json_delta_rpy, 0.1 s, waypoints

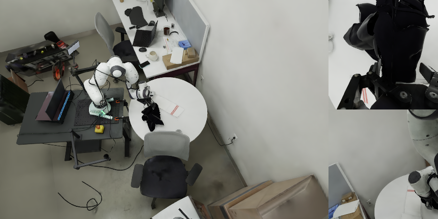R 487 24 107, 20 -37 -91, -64 65 -40, 88. Camera 574 -957 1971, 3 45 -89, 100 -6 0

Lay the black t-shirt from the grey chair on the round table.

{"arm": {"position": {"x": 0.9, "y": 0.9, "z": 4.1}, "rotation": {"roll": 0.0, "pitch": -0.1, "yaw": -0.3}}}
